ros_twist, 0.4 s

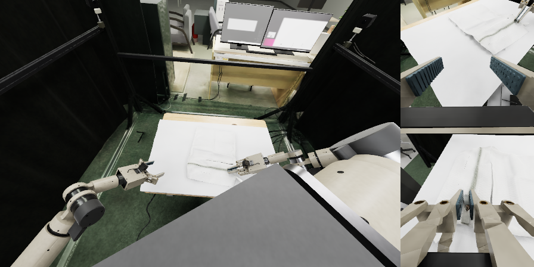R 296 -341 42, 35 71 -61, 90 -44 1, 10. L 448 2 106, 24 -73 -64, -95 -32 0, 75. Base. Head -27 52. Camera 117 -23 743, 54 -32 -78, -46 -89 5

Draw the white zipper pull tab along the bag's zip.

right_twist: {linear: {x: -0.137, y: -0.200, z: -0.001}, angular: {x: 0.00, y: 0.02, z: -0.16}}
right_gripper: {position: 0.000}
left_twist: {linear: {x: 0.038, y: 0.063, z: 0.061}, angular: {x: 0.10, y: 0.02, z: -0.19}}
left_gripper: {position: 0.075}
cmd_vel: {linear: {x: 0.000, y: 0.000}, angular: {z: -0.006}}
head: {pan: 0.00, tilt: 0.00}
